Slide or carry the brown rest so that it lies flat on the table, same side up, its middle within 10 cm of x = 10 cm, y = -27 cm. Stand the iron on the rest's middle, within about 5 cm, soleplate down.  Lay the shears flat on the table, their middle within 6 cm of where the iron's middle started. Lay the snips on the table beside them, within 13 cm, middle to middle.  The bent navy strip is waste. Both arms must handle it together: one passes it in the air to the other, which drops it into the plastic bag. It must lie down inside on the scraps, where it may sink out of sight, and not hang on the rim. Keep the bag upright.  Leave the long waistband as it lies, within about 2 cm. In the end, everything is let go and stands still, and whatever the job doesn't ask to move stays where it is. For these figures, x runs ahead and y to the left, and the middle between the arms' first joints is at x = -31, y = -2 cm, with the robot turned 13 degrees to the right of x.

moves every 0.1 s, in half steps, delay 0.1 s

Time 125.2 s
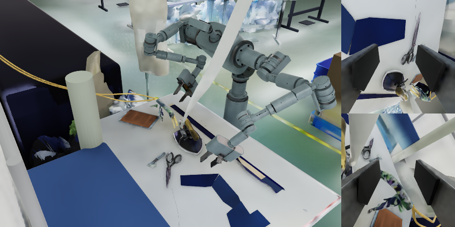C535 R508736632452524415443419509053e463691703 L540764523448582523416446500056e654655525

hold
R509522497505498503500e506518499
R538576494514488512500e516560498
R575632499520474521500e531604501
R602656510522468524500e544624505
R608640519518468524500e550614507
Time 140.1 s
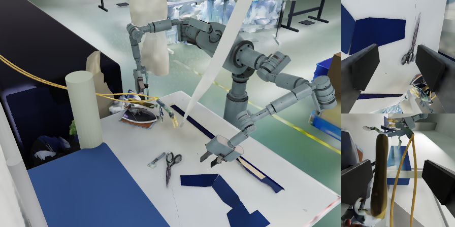C535 R452758680526503403501400497079e433669745 L540764523448582523416446500056e654655525

hold
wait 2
L503502492498498499500e497494501
L509510468495496489500e478484500
L512514438493496478500e449472497
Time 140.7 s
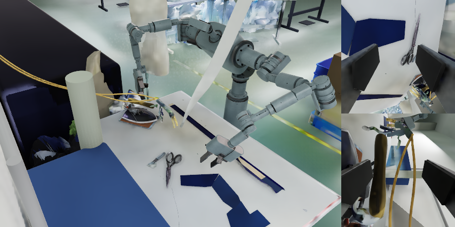C535 R451757680526503403501400497079e433669745 L540764521449583521415447500056e652654525

L508516419490496472500e417464498
L494516415488496468500e390466499
L472514423489498466500e364476503
L441514448491500467500e343492509
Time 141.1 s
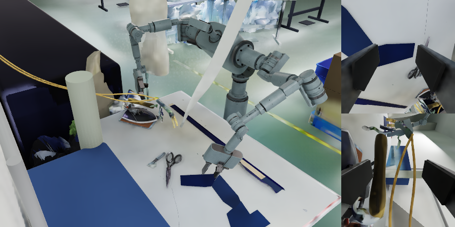C535 R451757680526503403501400497079e433669745 L541767504467593513406467500056e634648525

L410520488496502471500e329516519
L387534533501504474500e325540528
L372548573506506477500e328562539
L371560614513508480500e340580550
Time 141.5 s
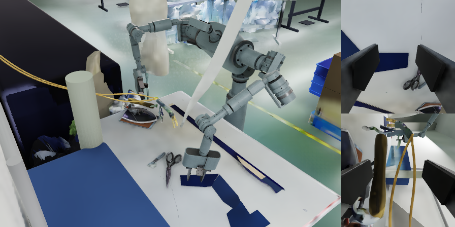C535 R451757680526503403501400497079e433669745 L521771504487599511401487502056e600652529

L383566640518508483500e359590557
L402566651519508486500e384590559
L426558640519506489500e412580557
L450546615517504492500e438562546
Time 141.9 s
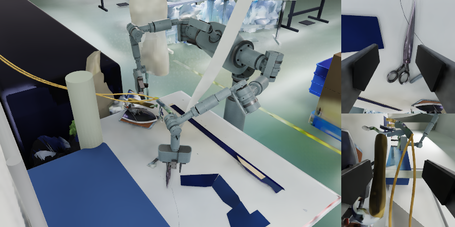C535 R451757680526503403501400497079e433669745 L499783532500597524400498506056e573668540

L472528570509502497500e467536528
L489512527e489514509
L498502506
hold
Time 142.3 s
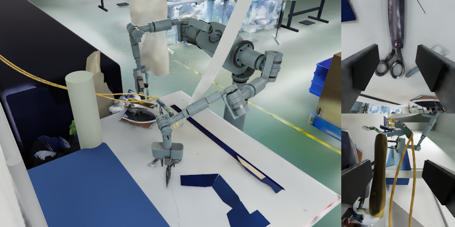C535 R451757680526503403501400497079e433669745 L493789545502595530400500508056e566676545

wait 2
L500512500
L502524501
L502530504
L502530504
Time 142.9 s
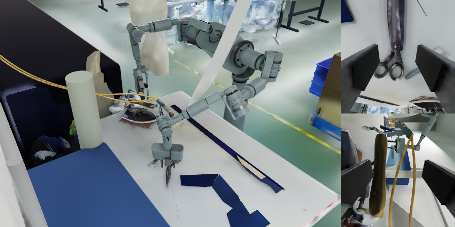C535 R451757680526503403501400497079e433669745 L493791545502595530400500507056e566677545

L501526503
L501524503
L502522504
L502514501
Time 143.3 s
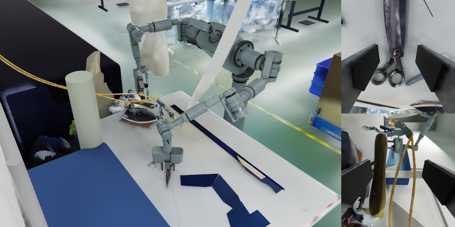C535 R451757680526503403501400497079e433669745 L493796545502595530400500507056e565681546

L500506500501500498460
L499502502501500498460
L501502503500500500461
L502500501500500500476
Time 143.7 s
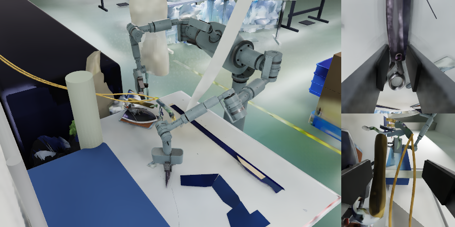C535 R451757680526503403501400497079e433669745 L493797545503595530400500507024e564682547

L500500500500500500476
L498500499500500500476
L500488500
L500476500
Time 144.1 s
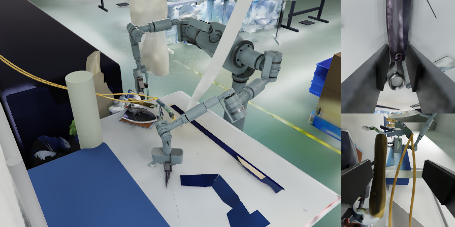C535 R451757680526503403501400497079e433669745 L493797545503595530400501507024e564682547

L500470500
L500470500
L498470499
L499472497
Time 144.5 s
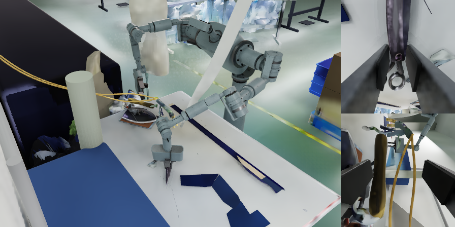C535 R451757680526503403501400497079e433669745 L494792545503595530400501507024e565678546

L498484499
L498494499
hold
hold
